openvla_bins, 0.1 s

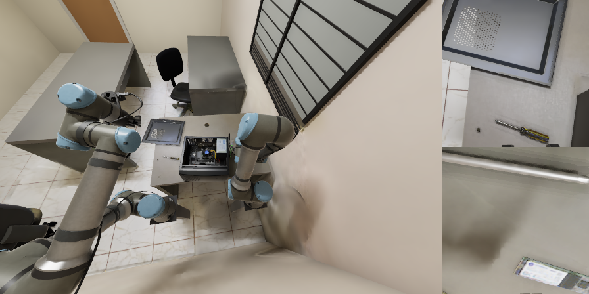R 225 7 1178, 27 18 95, -69 -65 32, 1. L -447 -117 683, -6 9 99, 98 -19 8, 22. Camera 1075, 6 -50 -87

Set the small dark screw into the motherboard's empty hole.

127 125 125 127 126 129 1 130 128 129 127 130 125 63
